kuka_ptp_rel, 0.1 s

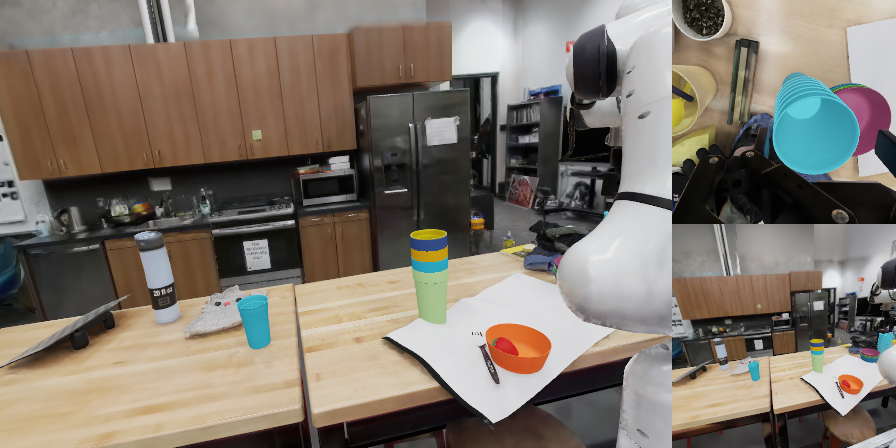R joints -36 20 -16 -91 7 111 -60, 426 -501 224, -1 1 -100, -9 100 1, 88. Camera -222 447 479, 94 -24 -24, -27 -96 -10

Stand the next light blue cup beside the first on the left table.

PTP_REL {A1 0.00, A2 0.05, A3 0.01, A4 -0.10, A5 0.01, A6 0.14, A7 0.00}
